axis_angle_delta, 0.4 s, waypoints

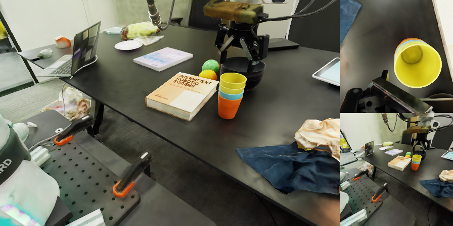R 588 -95 174, 0 1 -100, 17 98 1, 91. Camera 40 -310 412, 61 53 -58, 65 -76 -2

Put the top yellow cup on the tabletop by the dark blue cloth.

position: 0.2 0.2 -2.4; rotation: -0.30 -0.48 0.83 0.8
